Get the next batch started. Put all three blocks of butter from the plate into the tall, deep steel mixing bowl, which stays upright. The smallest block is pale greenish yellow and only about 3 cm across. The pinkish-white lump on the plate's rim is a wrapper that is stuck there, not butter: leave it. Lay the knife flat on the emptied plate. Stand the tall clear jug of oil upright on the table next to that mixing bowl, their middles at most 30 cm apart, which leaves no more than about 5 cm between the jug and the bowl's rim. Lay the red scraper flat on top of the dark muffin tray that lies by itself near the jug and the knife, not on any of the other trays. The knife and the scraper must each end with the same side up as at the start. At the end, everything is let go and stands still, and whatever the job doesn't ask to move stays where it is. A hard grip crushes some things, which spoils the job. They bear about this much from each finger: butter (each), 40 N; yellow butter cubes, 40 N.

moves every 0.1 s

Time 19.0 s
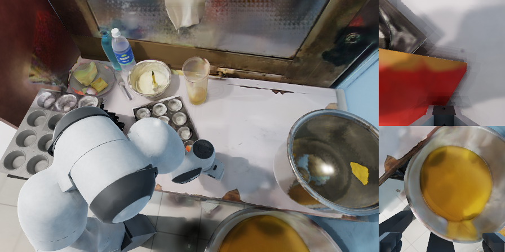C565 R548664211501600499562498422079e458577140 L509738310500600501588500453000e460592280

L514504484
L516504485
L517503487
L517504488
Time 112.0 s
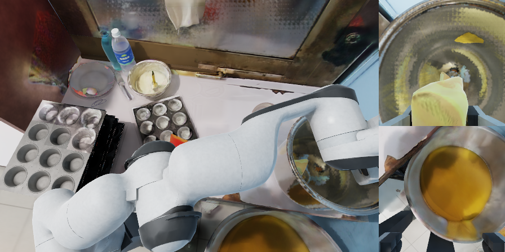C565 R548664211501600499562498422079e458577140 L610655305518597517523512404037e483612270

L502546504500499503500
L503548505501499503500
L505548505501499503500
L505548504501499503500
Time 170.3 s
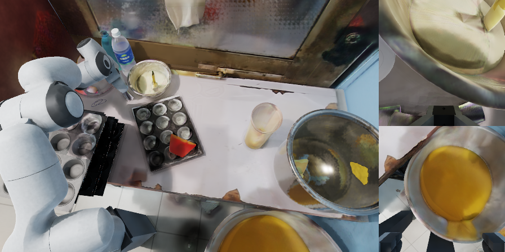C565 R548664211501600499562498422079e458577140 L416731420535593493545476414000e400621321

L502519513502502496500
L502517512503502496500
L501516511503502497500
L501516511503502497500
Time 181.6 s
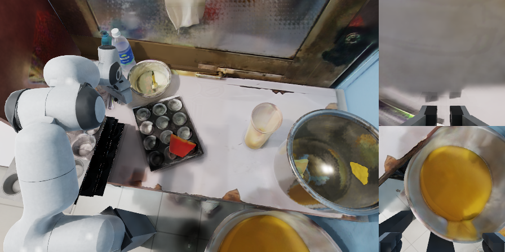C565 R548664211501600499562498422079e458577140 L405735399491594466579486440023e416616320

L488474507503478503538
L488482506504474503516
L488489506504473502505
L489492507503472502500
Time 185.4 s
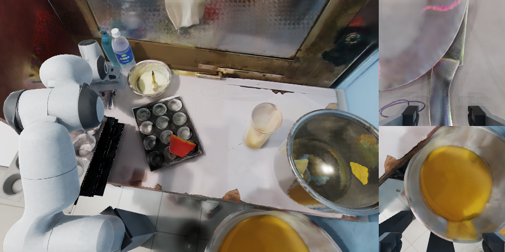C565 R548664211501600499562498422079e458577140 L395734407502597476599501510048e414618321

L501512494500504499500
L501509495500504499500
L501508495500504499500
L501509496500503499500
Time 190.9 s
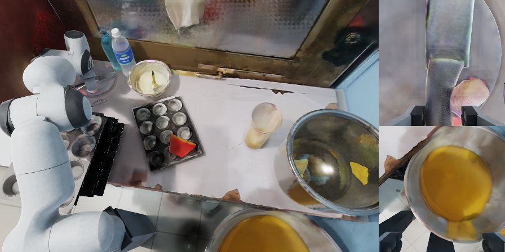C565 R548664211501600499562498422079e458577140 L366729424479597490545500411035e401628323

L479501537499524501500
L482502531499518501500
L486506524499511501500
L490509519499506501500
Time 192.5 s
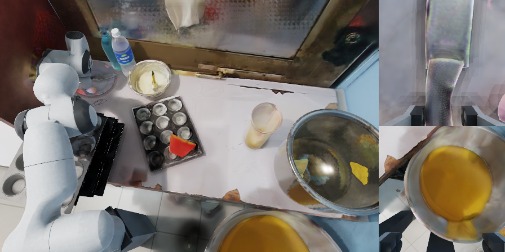C565 R548664211501600499562498422079e458577140 L360735433478597494527500404035e398646326

L497501504
L497501504
L497501504
L497500504
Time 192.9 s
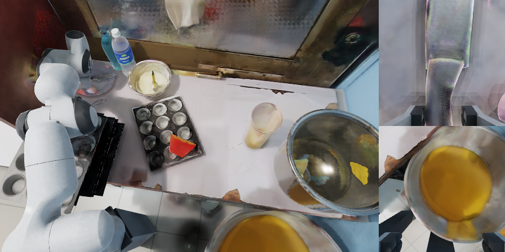C565 R548664211501600499562498422079e458577140 L360736433478597493527499404035e398647326

L497500504
L497500504
L499500503501500501515
L501500501501500501515
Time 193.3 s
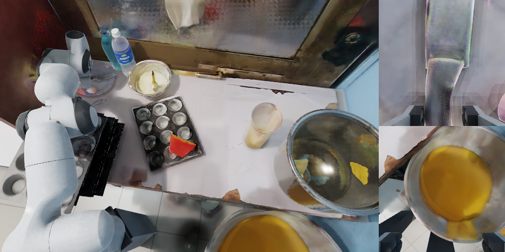C565 R548664211501600499562498422079e458577140 L360736433478597492527499404043e398647326

L501500502501500501513
L501495504
L501477506
L501462506
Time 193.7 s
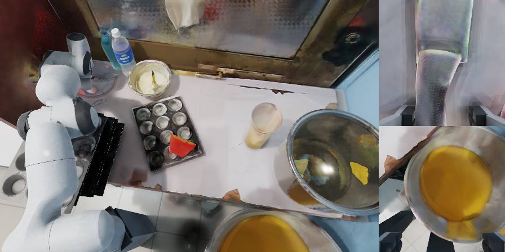C565 R548664211501600499562498422079e458577140 L360738432478597492527498404050e398647326

L504449505502500502528
L507439503502500501528
L514436498501500501517
L520437494
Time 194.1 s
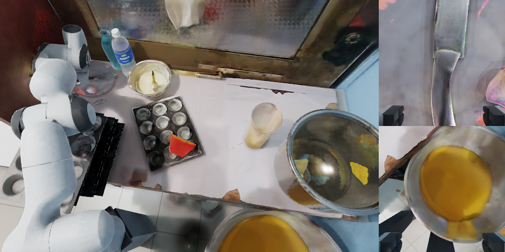C565 R548664211501600499562498422079e458577140 L361726435477597494526500404078e399641326

L524440491
L527443489
L527444487
L526445486
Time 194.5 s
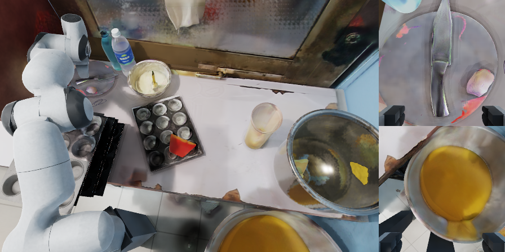C565 R548664211501600499562498422079e458577140 L368714434478597494524500403077e402630324

L519456487
L512468489500497501500
L506479491500497501500
L503485493501496502500
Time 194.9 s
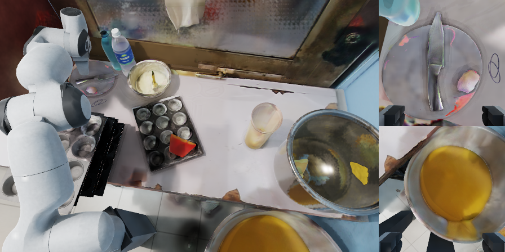C565 R548664211501600499562498422079e458577140 L371708432478597493523499403077e403623322

L503487495501496502500
L503486496501497502500
L503485498502497501500
L502488498
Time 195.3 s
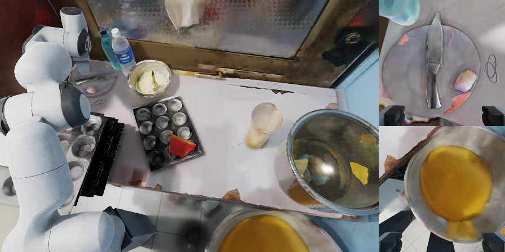C565 R548664211501600499562498422079e458577140 L372705431477597493526499403077e404621321

L501493499
hold
L499503501
L498505502
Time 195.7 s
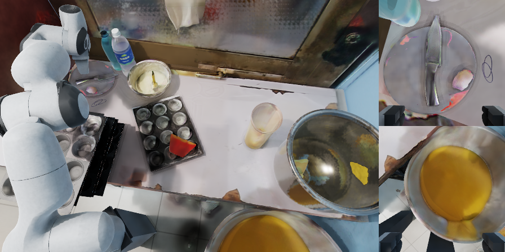C565 R548664211501600499562498422079e458577140 L372704430477597493527499404077e404619320

L498504503
L498502503
L499501503
L500501503
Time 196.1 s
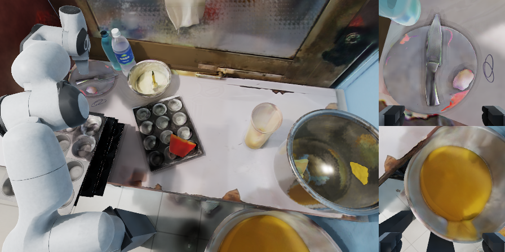C565 R548664211501600499562498422079e458577140 L372704430477597494527500404077e404619320

L500502503
L500502503
L499502502
L499501502
L499500502
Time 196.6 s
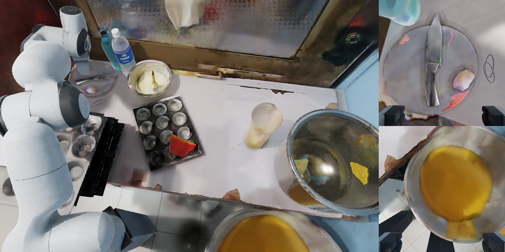C565 R548664211501600499562498422079e458577140 L372705430477597494527500404077e404619321

L500499502
L500499503
L500499502
hold
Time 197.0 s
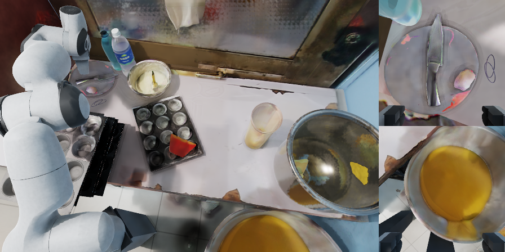C565 R548664211501600499562498422079e458577140 L372704431477597494527501404077e404619321

hold
hold
hold
hold
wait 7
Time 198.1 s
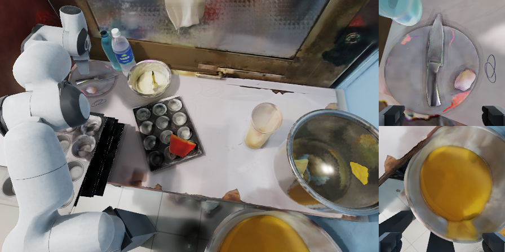C565 R548664211501600499562498422079e458577140 L372704431477597494527500404077e404620321

hold
hold
hold
hold
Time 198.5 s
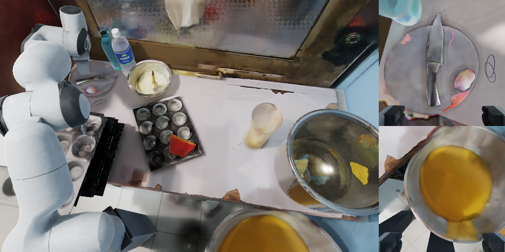C565 R548664211501600499562498422079e458577140 L372704431477597494527500404077e404620321

done
